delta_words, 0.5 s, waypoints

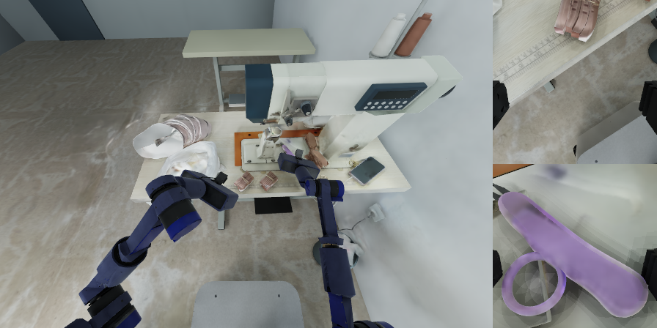R 209 617 469, 6 54 84, 96 20 -19, 71. L -79 516 250, 25 88 40, 85 0 -53, 67. Camera 653, 0 82 57, 100 0 0

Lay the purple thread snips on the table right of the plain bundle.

R down 1 near 1 tipnear 1 open 11 L right 0 tipaway 0 open 1
